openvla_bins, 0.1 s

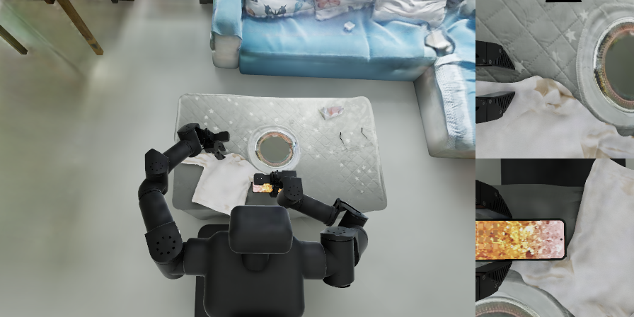R 176 146 1304, -8 31 95, 1 -95 32, 67. L -84 -28 1389, 33 29 90, 0 95 -31, 35. Camera 1335, 1 -31 -95

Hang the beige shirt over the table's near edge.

128 128 128 128 128 128 61 128 128 128 128 128 128 84
